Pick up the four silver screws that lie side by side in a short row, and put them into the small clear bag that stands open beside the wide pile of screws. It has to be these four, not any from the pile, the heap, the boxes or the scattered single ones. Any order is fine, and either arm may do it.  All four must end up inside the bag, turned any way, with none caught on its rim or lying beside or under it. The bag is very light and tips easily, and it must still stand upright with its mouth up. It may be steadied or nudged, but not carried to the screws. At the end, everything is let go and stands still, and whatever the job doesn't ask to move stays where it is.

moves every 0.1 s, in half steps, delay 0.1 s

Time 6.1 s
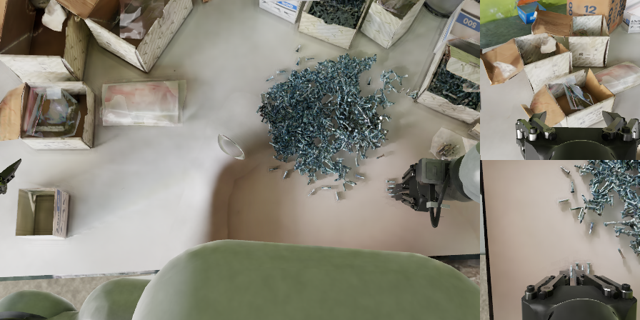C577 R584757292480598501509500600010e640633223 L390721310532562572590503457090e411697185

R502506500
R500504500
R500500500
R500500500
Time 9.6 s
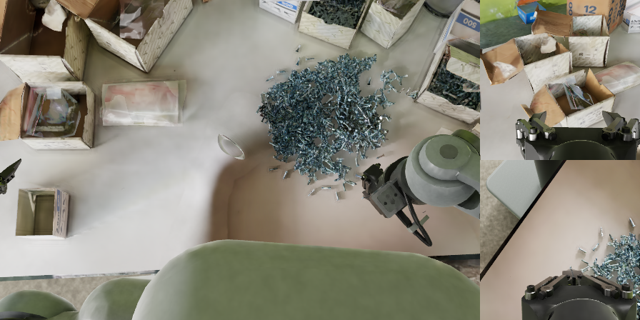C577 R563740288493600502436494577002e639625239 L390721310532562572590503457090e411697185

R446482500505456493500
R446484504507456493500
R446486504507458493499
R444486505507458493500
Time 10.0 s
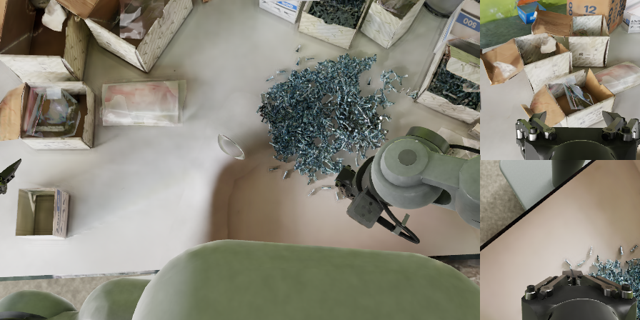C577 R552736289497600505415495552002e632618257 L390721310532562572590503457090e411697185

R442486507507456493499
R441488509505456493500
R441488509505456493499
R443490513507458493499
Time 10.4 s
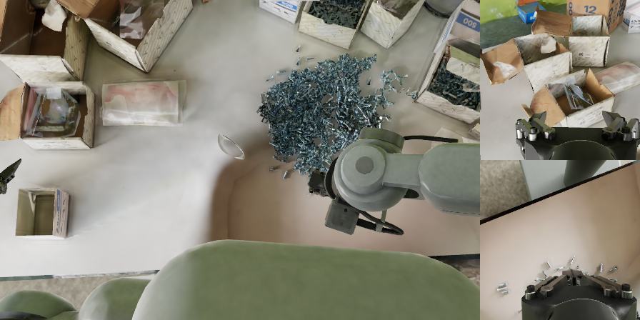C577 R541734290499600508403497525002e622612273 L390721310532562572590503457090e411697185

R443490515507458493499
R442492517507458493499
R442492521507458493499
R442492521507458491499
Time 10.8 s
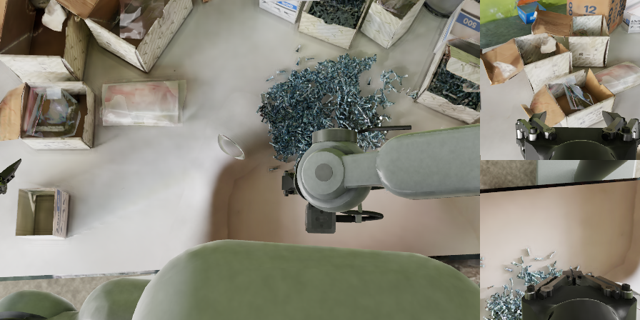C577 R531732293500599512400500500002e611609284 L390721310532562572590503457090e411697185

R443492525507458491499
R443496525507458493499
R443496527507460495499
R441498527507460493499
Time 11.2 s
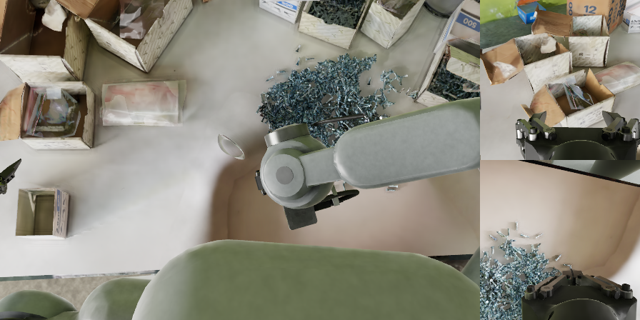C577 R521731297502599516404506471002e597606294 L390721310532562572590503457090e411697185

R441498531507460493499
R442502533507460493499e443504529
R444504535507460495499
R448508533505464495499
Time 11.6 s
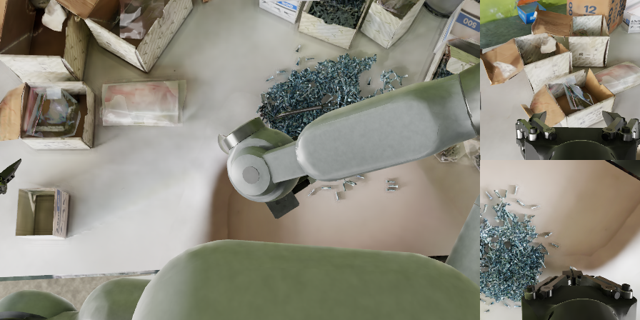C577 R510732304501598521417513445002e586605300 L390721310532562572590503457090e411697185

R459508529503470496499
R467508524503476496499
R480504515504486498499e491522509
R485508510502488500499e499528508
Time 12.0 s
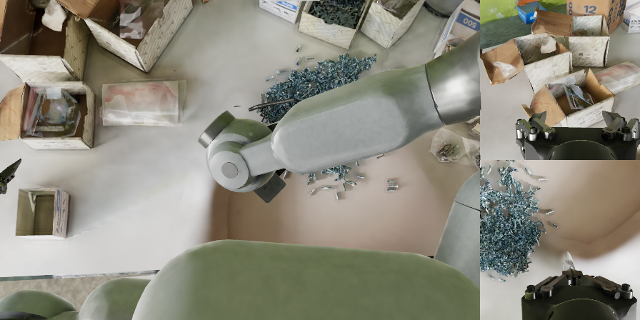C577 R503733309500597524430517431002e579607303 L390721310532562572590503457090e411697185

R487512510502488500499
R490510513502490498499
R491510509502490498499
R493508509502492500499
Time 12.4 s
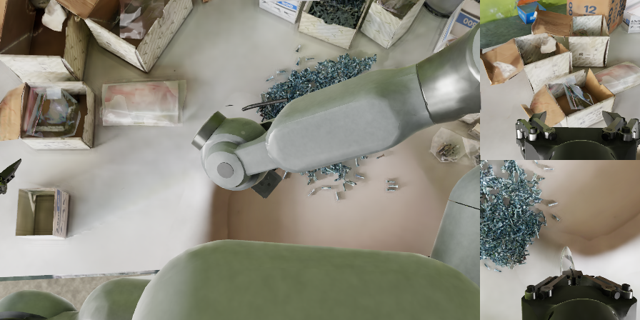C577 R500735311498597525437519425002e578610304 L390721310532562572590503457090e411697185

R495508507502494498499
R495506507502494498499
R493506507502492500499e498512504
R495506507500492500499e502510502
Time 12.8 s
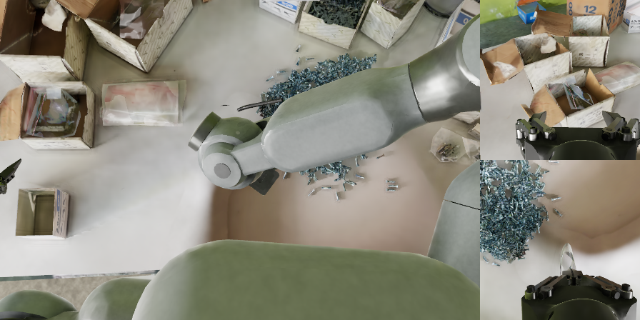C577 R499737312498597526440520422002e576611305 L390721310532562572590503457090e411697185

R497504504
R498500504
hold
hold
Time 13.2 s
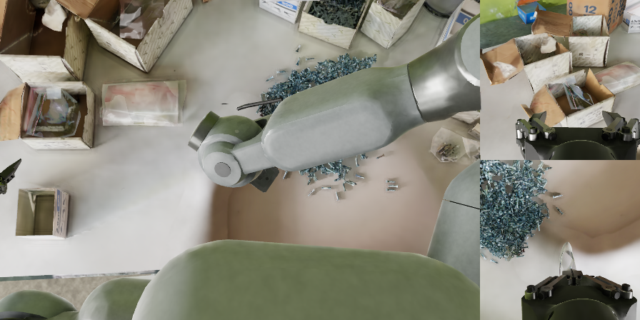C577 R498738312498597526442519421002e576612305 L390721310532562572590503457090e411697185

R497510510
R494520517
R497516512
R498516504
R498518504
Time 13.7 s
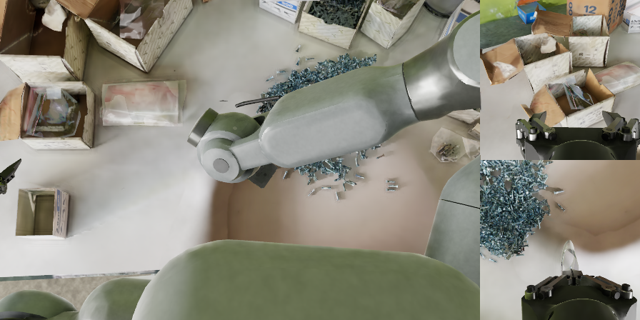C577 R498740315497597526442520421002e576614306 L390721310532562572590503457090e411697185

R500520504
R500516504
R500514504
R498512504
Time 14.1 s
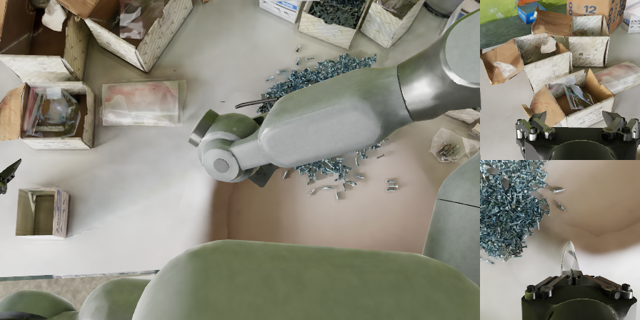C577 R498744315497597526442520421002e575617307 L390721310532562572590503457090e411697185

R498510504
R498510504
R498510504
R500506502
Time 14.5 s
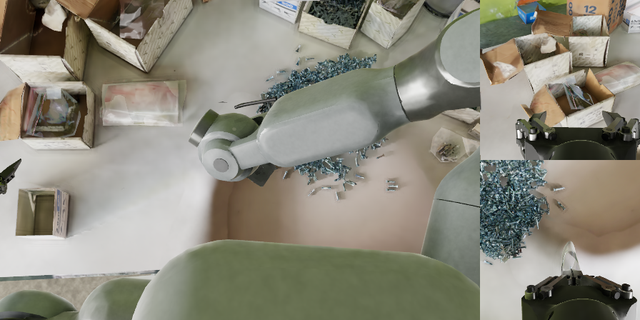C577 R498746316498597526442520421002e575618307 L390721310532562572590503457090e411697185

hold
hold
hold
R498500500500500500514
R500500500500500500507
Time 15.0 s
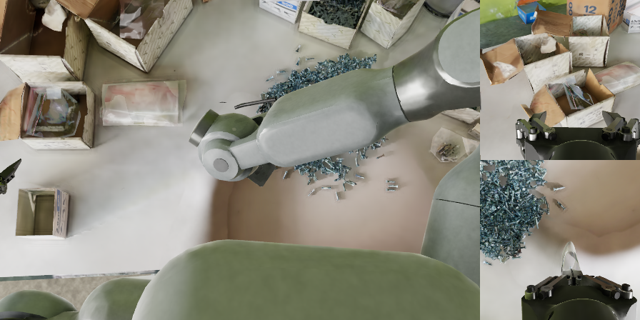C577 R498746316498597526442520421003e575618307 L390721310532562572590503457090e411697185

hold
hold
hold
hold
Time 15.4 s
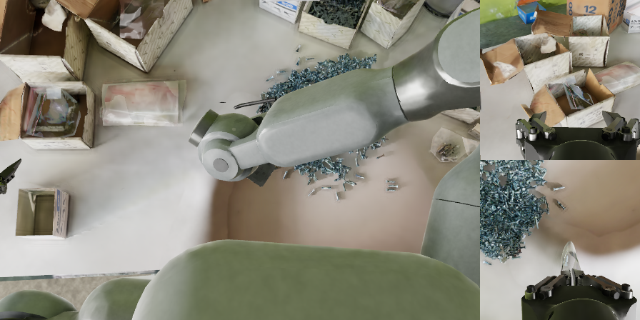C577 R498746316498597526442520421007e575618307 L390721310532562572590503457090e411697185

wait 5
R499476494
R501452488
R511446489500516502500
R521456489498532504500
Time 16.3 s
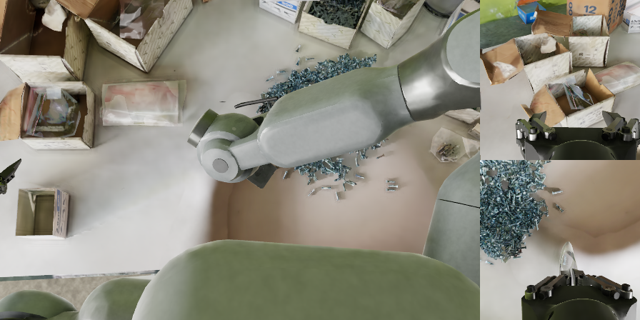C577 R498741314498597525440519422007e576615306 L390721310532562572590503457090e411697185

R533470488497536506500
R539478489495536507500
R547484490495538507500
R547486492497538506500e560510479
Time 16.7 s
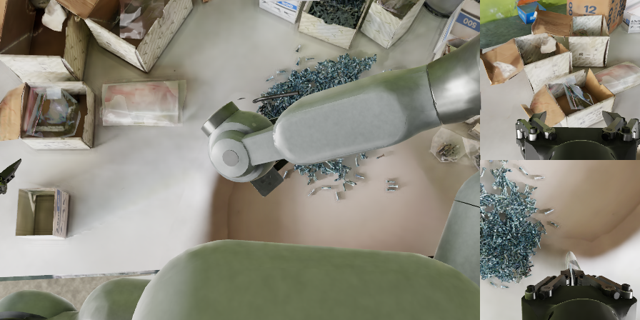C577 R505736311500598522421514440007e583612303 L390721310532562572590503457090e411697185

R549490490495538507500e562514476
R547496486493538507500
R549496488495538507500
R551498488495538507500
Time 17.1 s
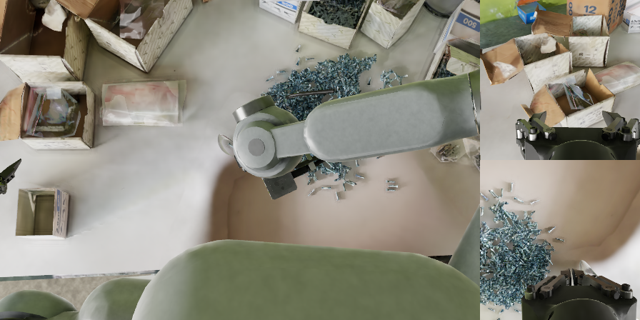C577 R514734309501598518407508463007e594614298 L390721310532562572590503457090e411697185

R553500488493538507500
R553500488493538505500
R553500490495538505500
R551500490495538507500
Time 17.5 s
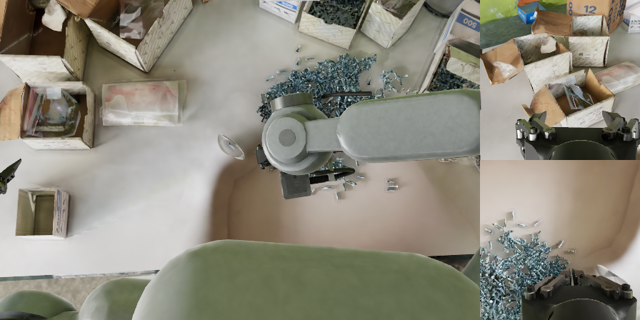C577 R523735307501599514401502489007e605615292 L390721310532562572590503457090e411697185

R553502488495540507500
R553502488495540507500
R553502488493538505500
R553504490493538507500
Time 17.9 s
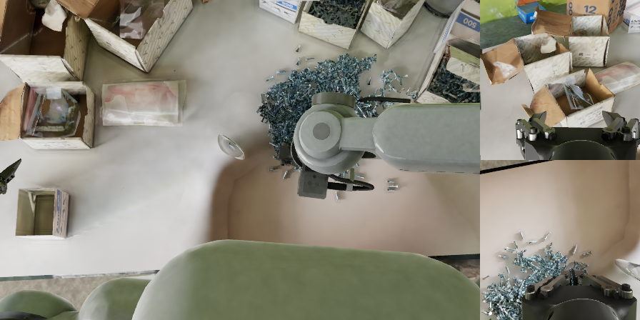C577 R533735305500600510401498516007e616618283 L390721310532562572590503457090e411697185

R553504492495540507500
R555504487495540507500
R553504488495538507500
R553506488495540507500
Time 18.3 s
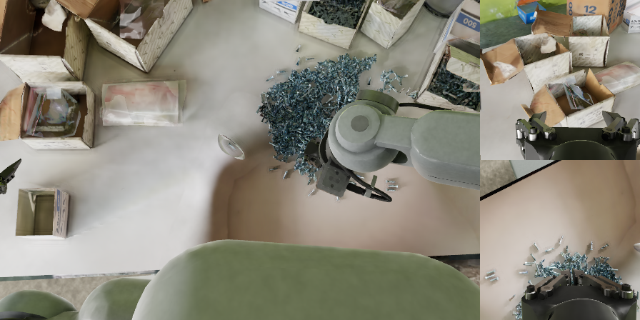C577 R543736303498600506410495542007e625621271 L390721310532562572590503457090e411697185

R551506488495540507500
R551508488495538507500
R553508490495538507500
R553508490493540507500
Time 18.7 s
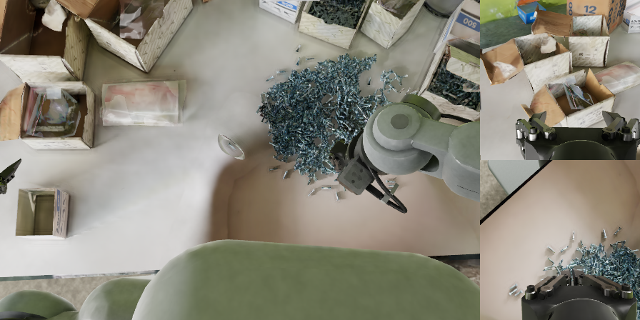C577 R553738300495600504424494565007e633624258 L390721310532562572590503457090e411697185

R553510492495542507500
R556510493495540507500
R553512490495540507500
R555512491495540507500
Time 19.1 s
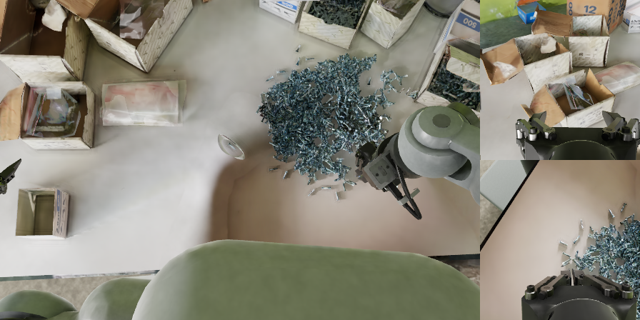C577 R563740298491600501445494584007e638628244 L390721310532562572590503457090e411697185

R553514490495540507500
R555516491495542507500
R553518490495540507500
R553522490493540507500
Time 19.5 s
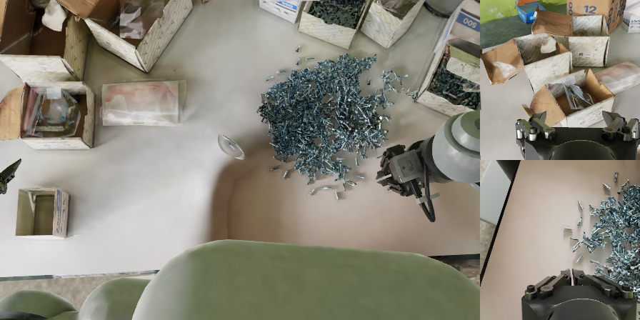C577 R573742297486599501471495595007e640631231 L390721310532562572590503457090e411697185

R533514492495524505500
R530514494497520504500
R525516493497522504500
R531520492496524502500
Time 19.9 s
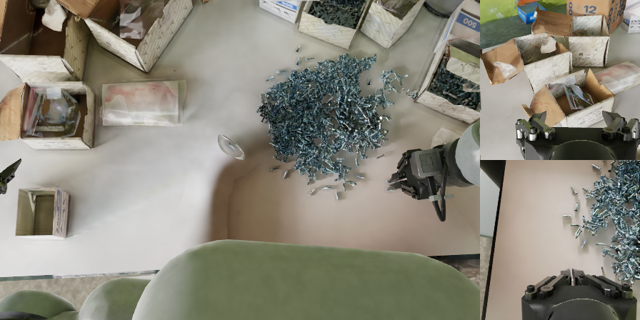C577 R580745296483599501489497599007e640633224 L390721310532562572590503457090e411697185

R517512494498514502500
R512512497498512502500
R508514497498514502500
R509516495496512502500
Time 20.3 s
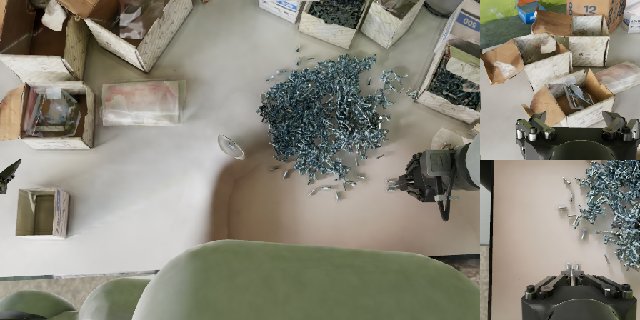C577 R584748295482598502502498600007e640634221 L390721310532562572590503457090e411697185

R507514495496510502500
R508512499498508500500
R506510497498508500500
R504510498498508502500
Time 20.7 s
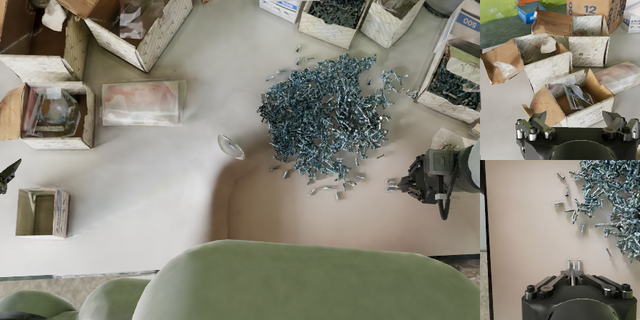C577 R585750295481598502508500600007e640634221 L390721310532562572590503457090e411697185

R504510498498508502500
R504508498
R502504498
hold
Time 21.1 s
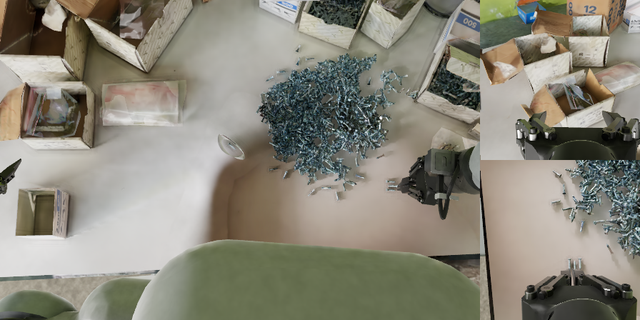C577 R586752294480598502511501599007e640634221 L390721310532562572590503457090e411697185

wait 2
R496508498500500500505
R490514497500498500505
R489516495
R490514497
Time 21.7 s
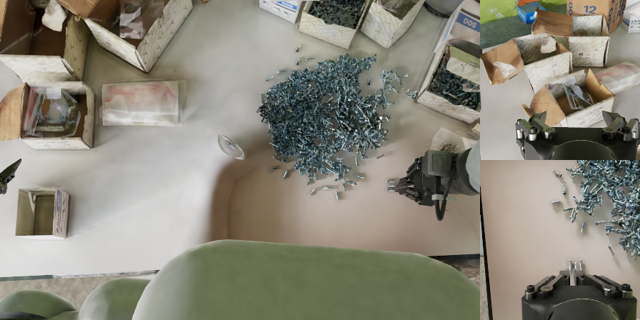C577 R584754294480598502511501599010e640634222 L390721310532562572590503457090e411697185

R494510497
R498510496
R498510498
R500510500
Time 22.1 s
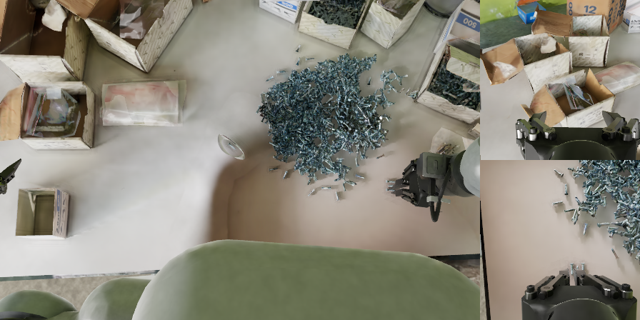C577 R583756294480598502511501599010e640634224 L390721310532562572590503457090e411697185

R500510500
R500508500
R498504498
hold
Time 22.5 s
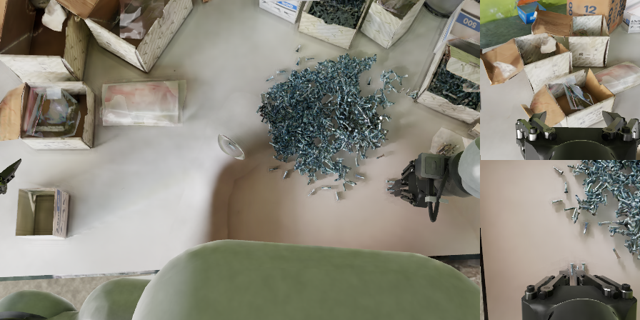C577 R584757294480598502511501599010e640633225 L390721310532562572590503457090e411697185

hold
hold
R500502498500500500490
R500502498500500500490
R500500498500500500495
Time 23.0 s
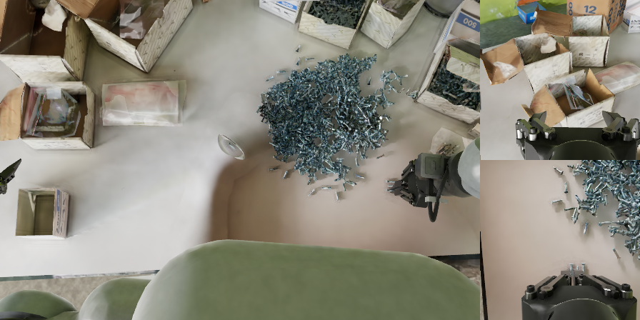C577 R584758294480598502511501599002e640633225 L390721310532562572590503457090e411697185

hold
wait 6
R498488500
R498476500
R492462503504484498499
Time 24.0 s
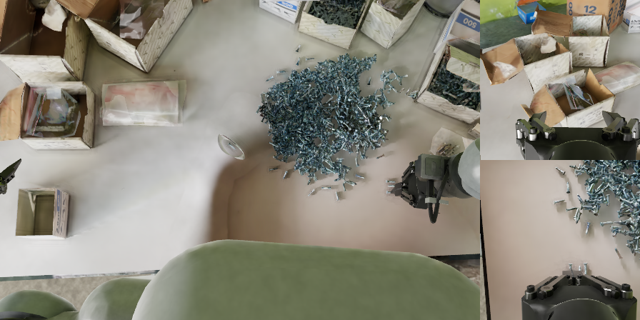C577 R583756293480598501511501599002e640633224 L390721310532562572590503457090e411697185

R488456499505468495499
R473456497507464495499
R467462496507464495499
R459466493507462495499
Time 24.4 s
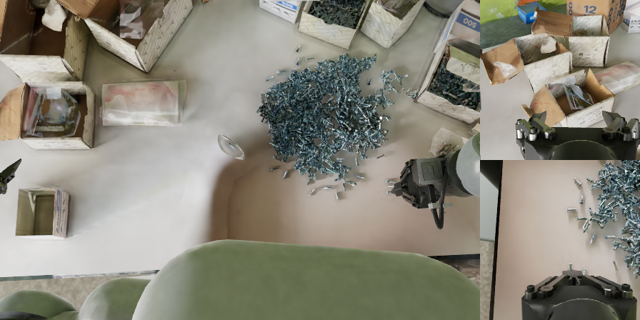C577 R580748291484599500487498599002e640634223 L390721310532562572590503457090e411697185

R457470493507462495499
R453472494505462495499
R453474494505460493499
R451476496507460493499
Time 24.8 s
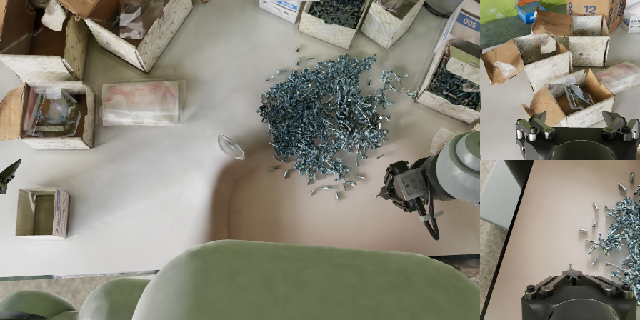C577 R573744290487599500464495593002e640633226 L390721310532562572590503457090e411697185

R447478496505460495499
R447480496505460495499
R450482500507460493499
R447482498505460493499
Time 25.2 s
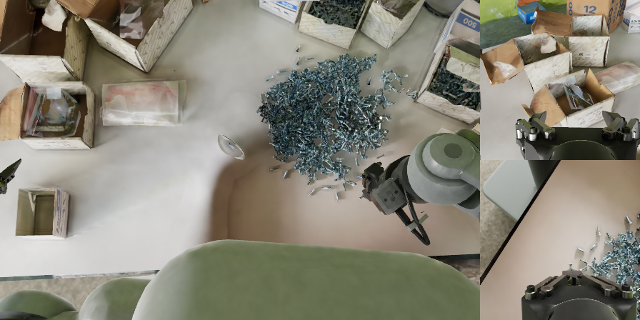C577 R563740289491600502440493580002e639630236 L390721310532562572590503457090e411697185

R448482500505460493499
R448484504507460493499
R446486502505460493499
R444486505505458493499
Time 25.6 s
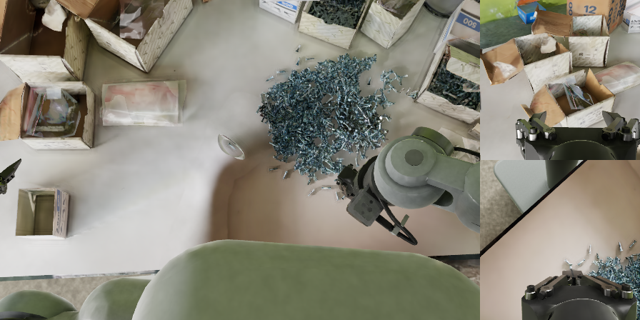C577 R553737289495600504421494561002e636626251 L390721310532562572590503457090e411697185

R444488507505458493499
R446488506505460493499
R446490506505460493499
R445490509507460493499e440468586
